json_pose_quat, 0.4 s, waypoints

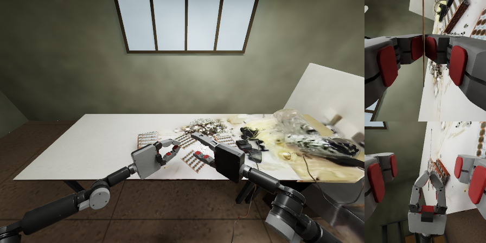R 542 -74 196, 73 62 -27, -27 -11 -96, 105. L 581 18 162, 63 -78 -6, -27 -15 -95, 11. Base. Camera 76 -1 713, 79 0 -61, 0 -100 0
{"right": {"position": [0.542, -0.074, 0.196], "rotation": [0.558, -0.707, 0.368, -0.229], "gripper": 0.105}, "left": {"position": [0.581, 0.018, 0.162], "rotation": [0.127, -0.345, 0.640, -0.674], "gripper": 0.011}, "base": [0.000, 0.000, 0.000]}

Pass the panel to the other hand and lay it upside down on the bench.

{"right": {"position": [0.540, -0.076, 0.200], "rotation": [0.560, -0.707, 0.366, -0.230], "gripper": 0.106}, "left": {"position": [0.580, 0.017, 0.161], "rotation": [0.127, -0.345, 0.641, -0.674], "gripper": 0.009}, "base": [0.000, 0.000, -0.001]}
